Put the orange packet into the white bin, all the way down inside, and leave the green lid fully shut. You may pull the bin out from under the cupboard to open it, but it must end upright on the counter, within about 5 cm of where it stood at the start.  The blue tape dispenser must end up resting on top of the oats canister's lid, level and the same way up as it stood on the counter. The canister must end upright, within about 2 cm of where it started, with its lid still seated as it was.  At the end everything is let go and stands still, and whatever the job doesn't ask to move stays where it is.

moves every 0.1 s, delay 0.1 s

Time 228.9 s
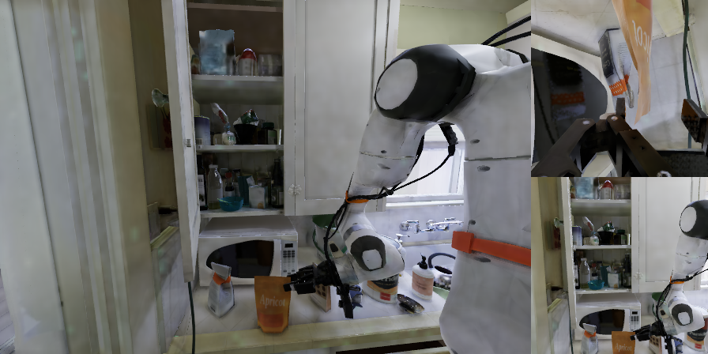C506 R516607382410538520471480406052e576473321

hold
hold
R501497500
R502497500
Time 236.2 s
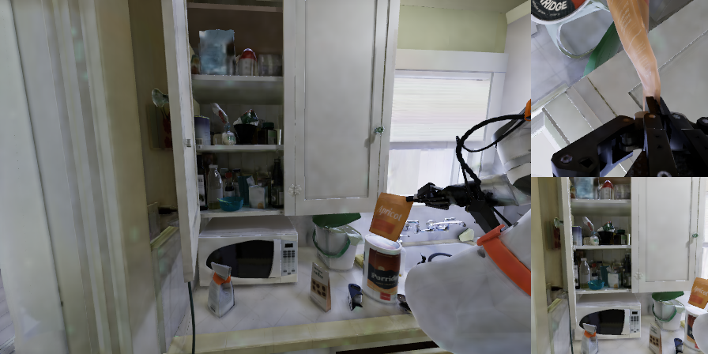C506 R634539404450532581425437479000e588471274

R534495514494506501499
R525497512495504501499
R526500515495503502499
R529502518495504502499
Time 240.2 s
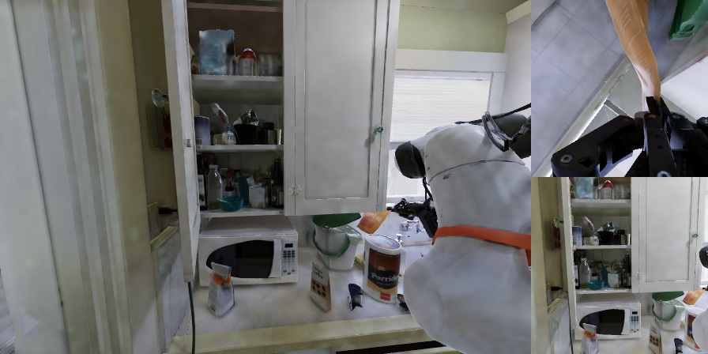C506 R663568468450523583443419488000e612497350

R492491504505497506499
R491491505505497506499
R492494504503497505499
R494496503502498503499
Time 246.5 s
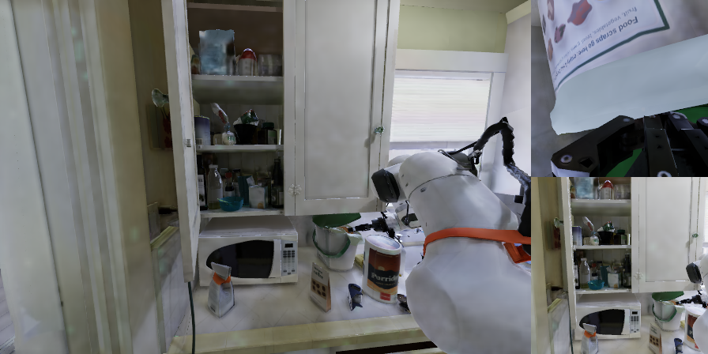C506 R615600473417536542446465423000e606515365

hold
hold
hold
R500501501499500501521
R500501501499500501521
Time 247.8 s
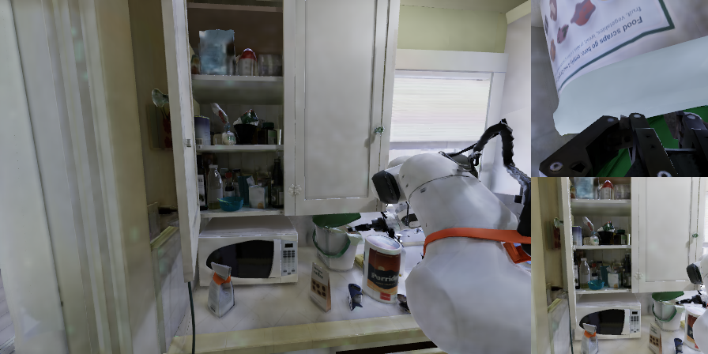C506 R615600474417535542446464424021e606516365

hold
hold
R502488505505499500500
R505477511508498500500
R510467517511497498500
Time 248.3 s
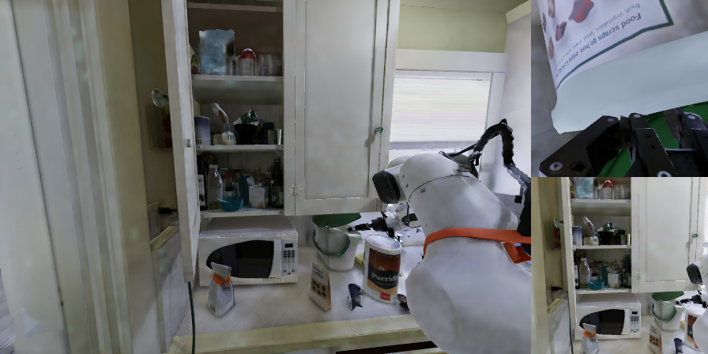C506 R615599474416535542447465423021e607516365

R515463521513497496500
R526468514512498492500
R534476507510499489500
R539489492507501486500
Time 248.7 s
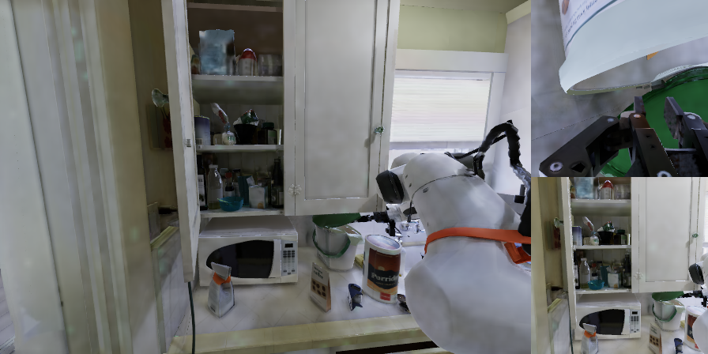C506 R620588479417533544447474419021e609516364

R541498480505503485500
R533503477503503486500
R527503469502506486500
R522504462502509486500
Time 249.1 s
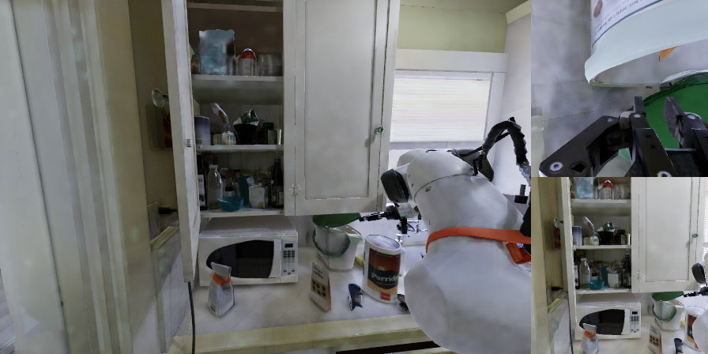C506 R633586476422540547443484420021e611514362

R519503457502510486500
R512499450501512486500
R506495444501513486500
R500493444500513486500
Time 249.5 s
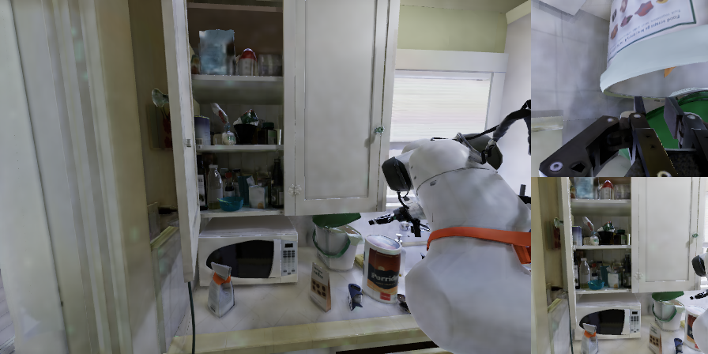C506 R642588468432548555434491426021e608504357

R490489441501514486500
R483486439501515487500
R478486443501514488500
R470484444501514490500
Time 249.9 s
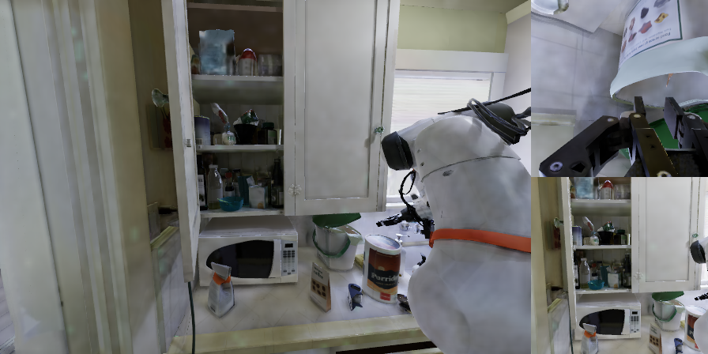C506 R644585457447555565423500436021e600490347

R464482445502515490500
R464483448503514491500
R456485452505514493500
R452487455507514495500
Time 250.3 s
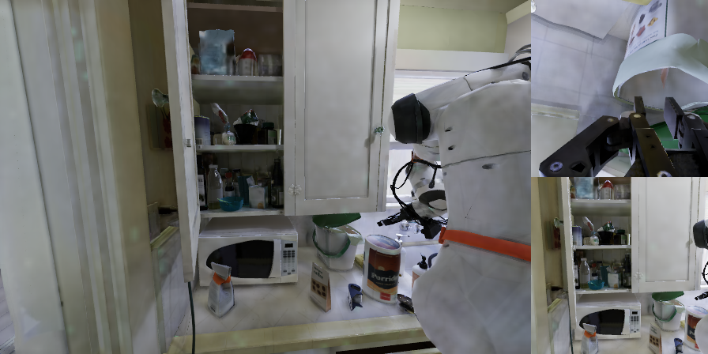C506 R638580447463559572414508449021e593477330

R450491458508514496500
R446496463508513498500
R444499467508512500500
R444502470507511502500
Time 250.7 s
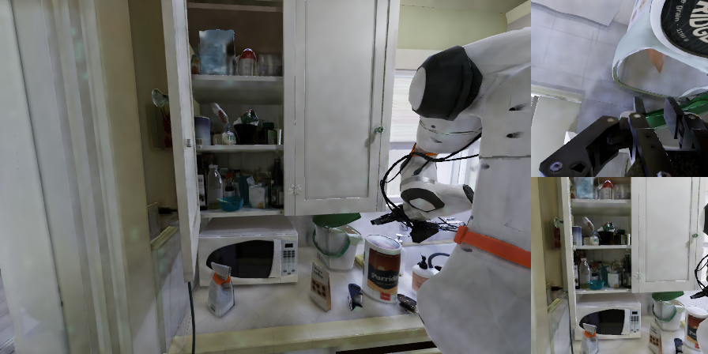C506 R626575441476552582408513464021e590471314

R445505475505509504500
R446506480504508506500
R448507484503507507500
R450508492501506507500
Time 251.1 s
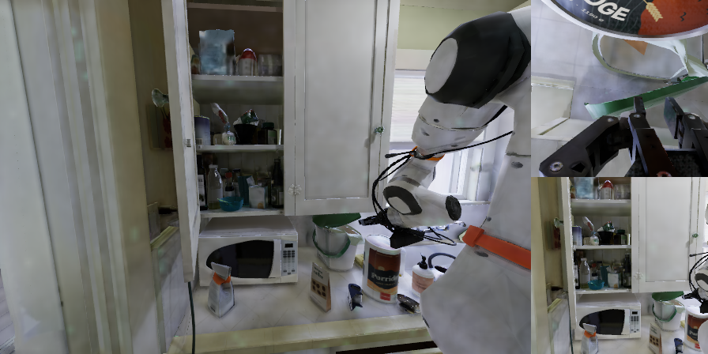C506 R610574439481543589403508476021e589469306

R454509498500506507500
R459509502499505506500
R468511501498504504500
R479514504496503502500
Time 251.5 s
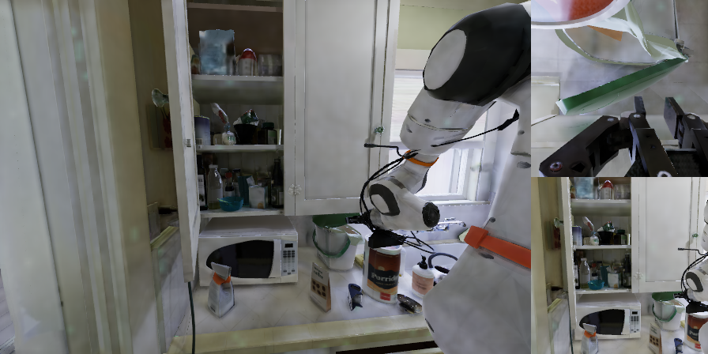C506 R597573441483537591402498482021e587469306

R487516507496503500500
R492516508495503498500
R493517507495503498500
R493518505495502497500
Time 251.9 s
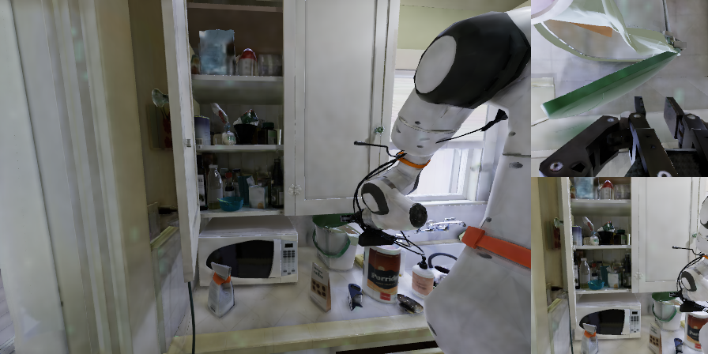C506 R593573445484536592401494485021e586469309

R493517503495502497500
R494517502495501496500
R494516501495501496500
R494516501495501496500
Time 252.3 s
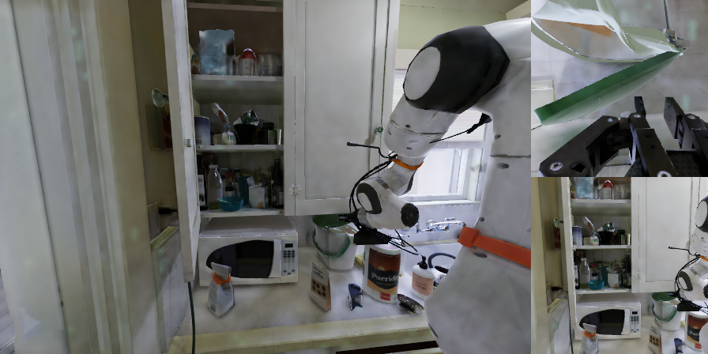C506 R592574449485536592401493487021e584470313

R495515498495501496500
R496515495495501496500
R497514492495500496500
R497513491495500496500
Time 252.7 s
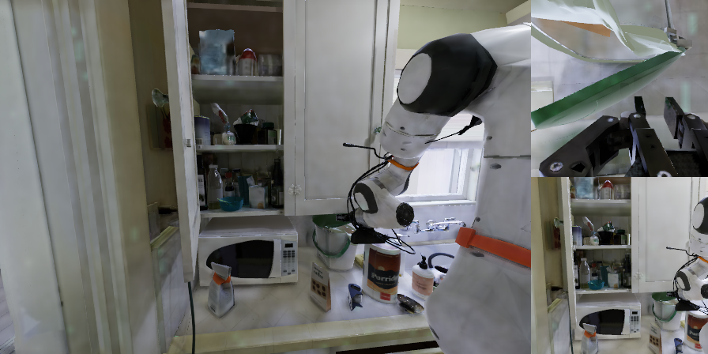C506 R591575451486536592401493488021e584471315

R497513490495500496500
R497513490495500496500
R497510492496500497500
R498507494
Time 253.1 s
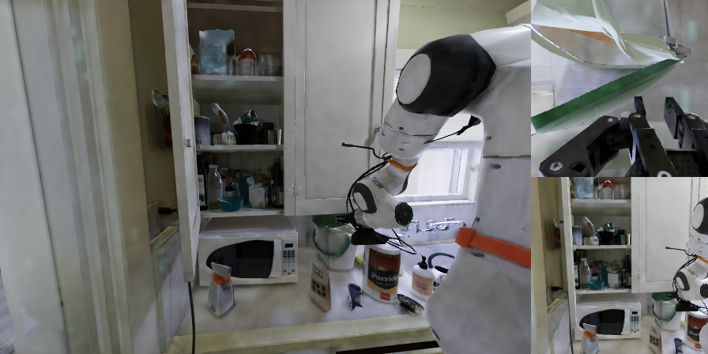C506 R591577450487539591401495488021e583471315

R500504496
R502502498
R502500498
R501500499
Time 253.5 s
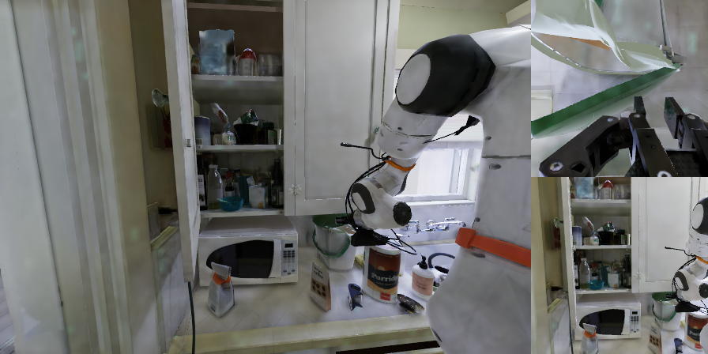C506 R590578449488541590401496488021e583471316

hold
hold
hold
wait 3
R501503508500501500478
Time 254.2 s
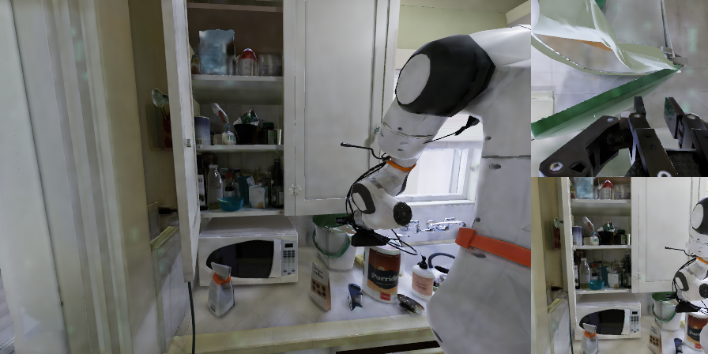C506 R591578449488541590401496488021e583471316

R502508516499502500478
R506516518495505498481
R511524519491507496490
R511528517488508493500
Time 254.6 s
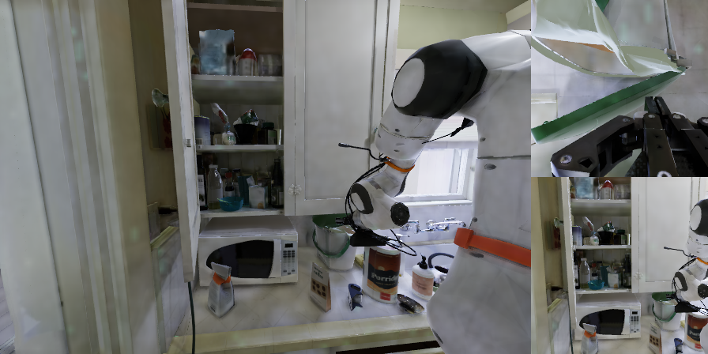C506 R591580450491542590400496492000e582472318

R510529516486507491500
R508528514487506491500
R507526513489505491500
R506519511492503492500
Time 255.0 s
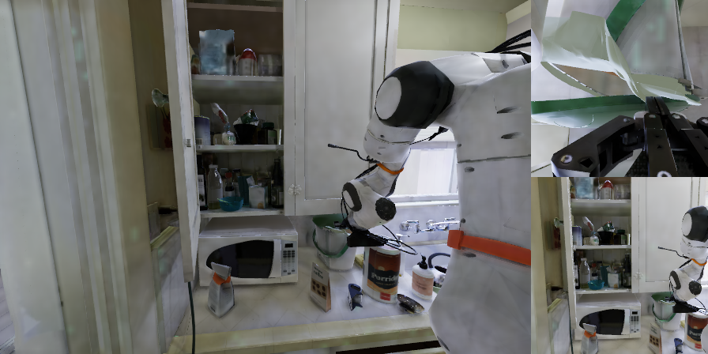C506 R594587452500554584400501499000e580474325

R504513510495501494500
R503508510497501496500
R505505508498501497500
R505505507
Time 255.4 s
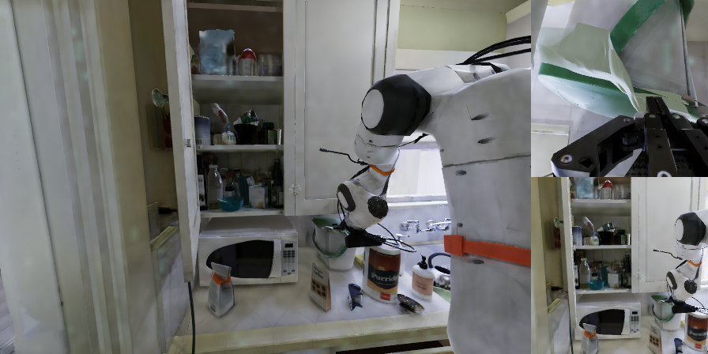C506 R594591453503557582400506500000e576476329

R505505507
R505505507
R504495506503499502500
R502486505507498505500
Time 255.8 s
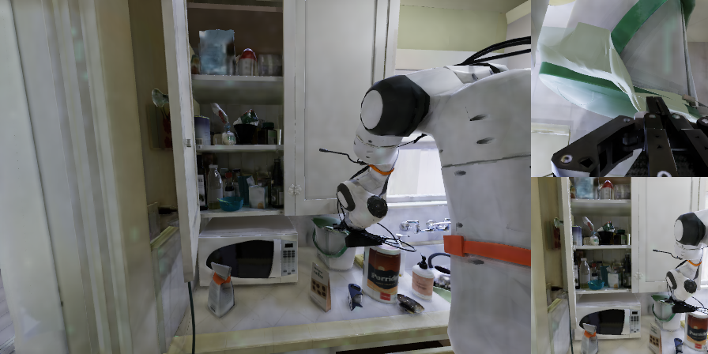C506 R594590453504557582400507500000e575476329

R501486504507498505500e501496491
R501488502506498505500e501496491
R498491498503498504500
R493495496502497504500
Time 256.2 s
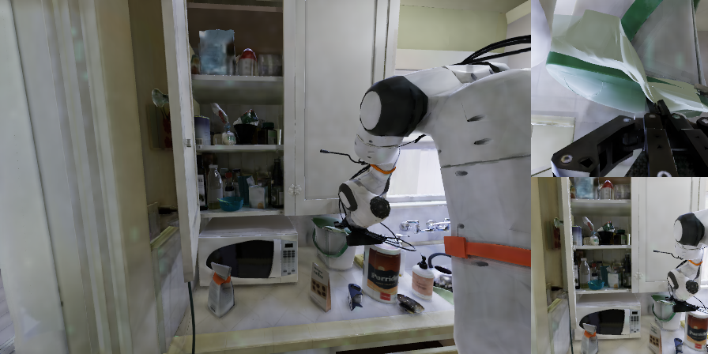C506 R596588455504554584400506501000e575476329

R492496496502497504500
R493497496502498504500
R495497496501498503500
R497496496
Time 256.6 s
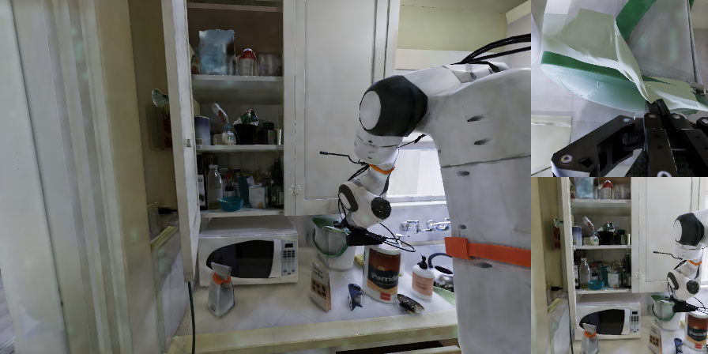C506 R595588455502553585400504499000e575476329

R498495497
R499495498
R500497499
hold
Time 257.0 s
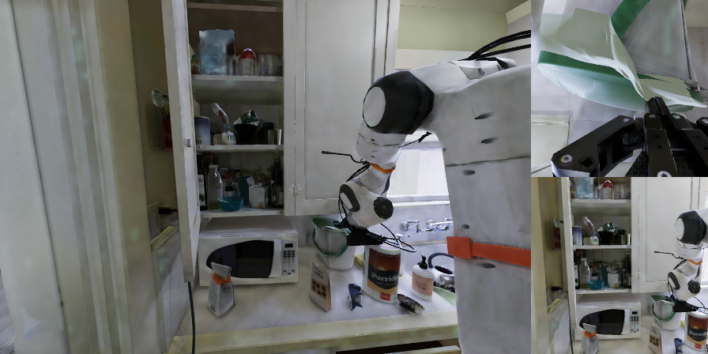C506 R594587454500553585400502498000e576475327

hold
R501502501
R501502501
R501502501
R501502501
R501502501
R501502501
R501502501
R499495488500497500540
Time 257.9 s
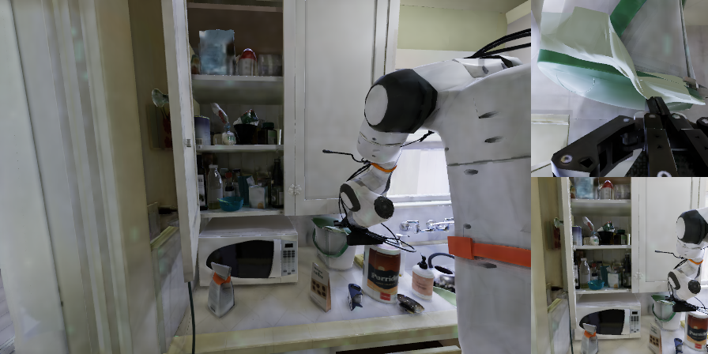C506 R594586454499553585400502498000e576475326

R498488475499494501540
R497482467499493502540
R493480458499492504540
R490482450499491504540
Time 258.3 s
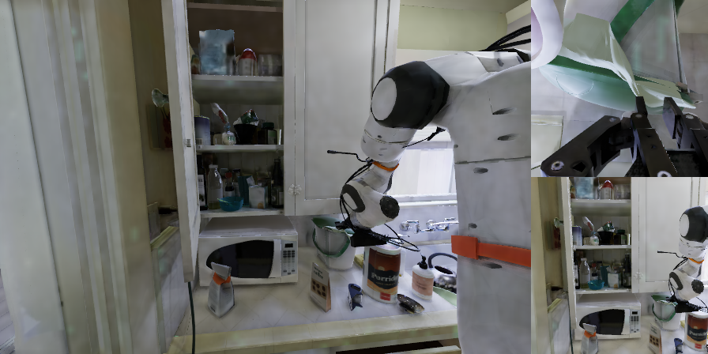C506 R593586450495554584400503492023e579473323

R488486445498490503540
R490489456499492503535
R488494457499492502527
R486500456498492501519
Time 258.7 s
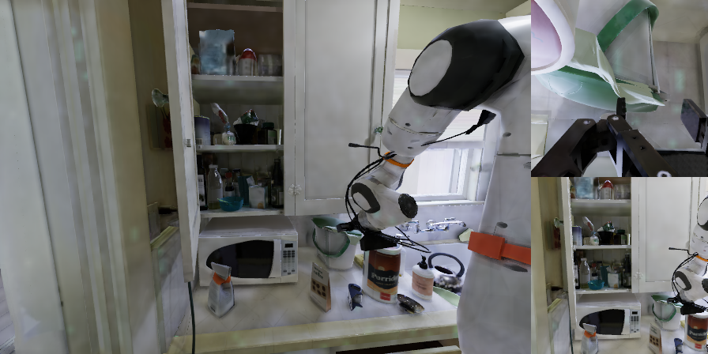C506 R590584438486555582402502482056e586470311

R484505452498490500510
R488503462498492499500
R488506462499492499500e509498469
R489509461499491498500e506499471
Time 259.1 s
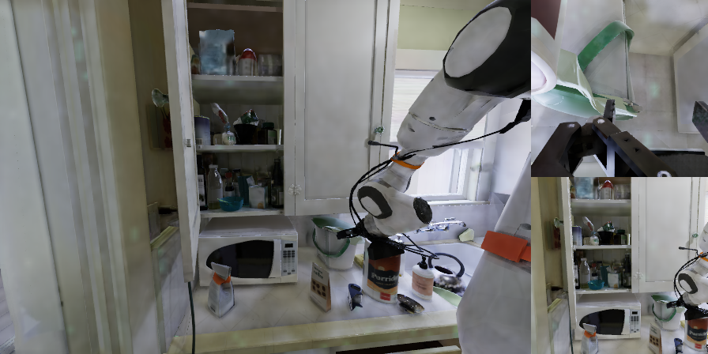C506 R586587426479558579404501473070e591469303

R489515457498489497500
R492511467499492499500
R495515470499491500500
R498520471498490500500
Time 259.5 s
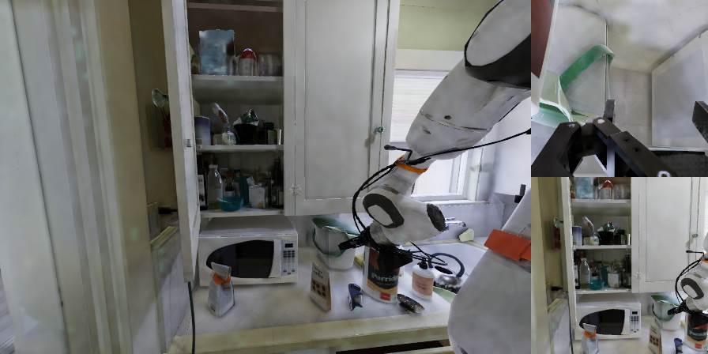C506 R583592416473561574407504463070e592469298

R501527469497488499500
R502521476498492500500e496500500
R505526481496492500500e491500514
R508533486495491499500
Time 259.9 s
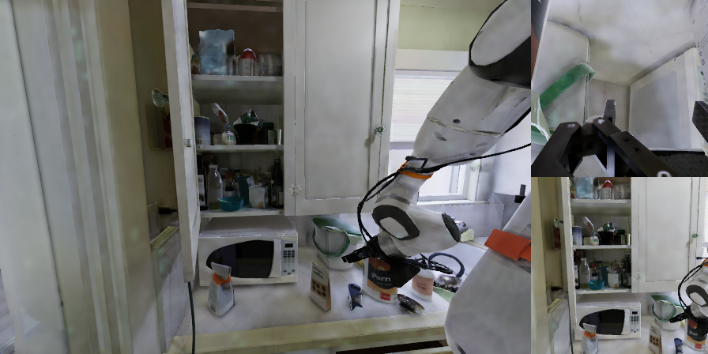C506 R582599407465563569412504452070e593469298

R509540487493489499500
R508537491493492499500
R509536497494494498500
R510531503495495498500
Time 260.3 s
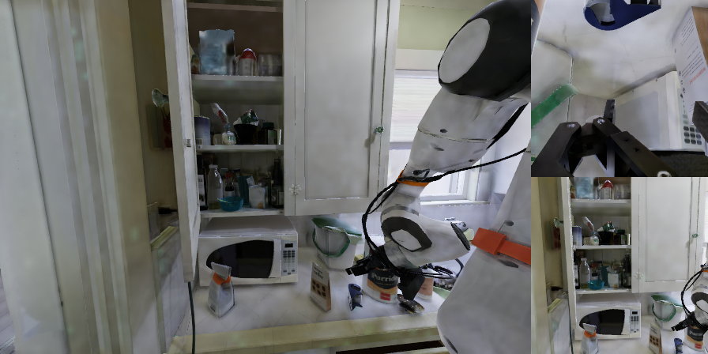C506 R583608402458566562418502442070e590469305

R511527508496495498500
R512524509497496498500
R513521509498497498500
R512517509498498498500
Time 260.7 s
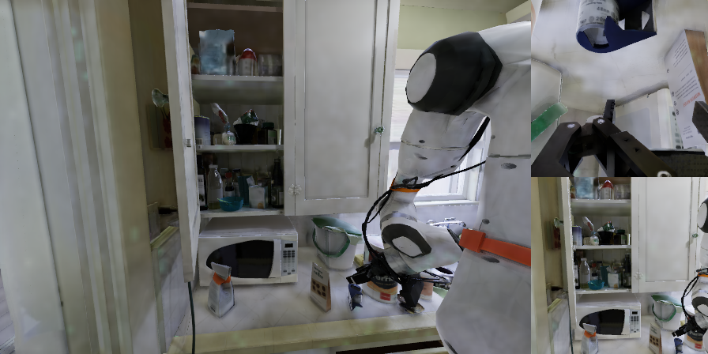C506 R583616401455569557422500438070e586471314

R512514509
R511512509500498498500
R511511508
R511511508500498498500
